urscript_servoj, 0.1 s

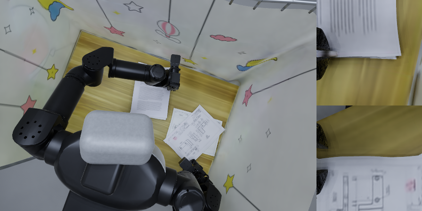R joints 82 -23 -17 -138 36 19 46, -10 -327 15, 8 16 -99, 89 -45 0, 34. L joints -65 7 -99 -75 153 2 72, 370 -82 27, 0 0 -100, 19 -98 0, 9. Camera 176 -77 1125, 7 2 -100, 33 -94 0
servoj([1.4353, -0.4001, -0.3044, -2.4140, 0.6237, 0.3339, 0.7943]) # right
rq_move(160) # right
servoj([-1.1367, 0.1160, -1.7225, -1.3100, 2.6695, 0.0403, 1.2562]) # left
rq_move(230) # left

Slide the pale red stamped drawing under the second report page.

servoj([1.4369, -0.3983, -0.3056, -2.4152, 0.6229, 0.3341, 0.7942]) # right
rq_move(159) # right
rq_move(255) # left
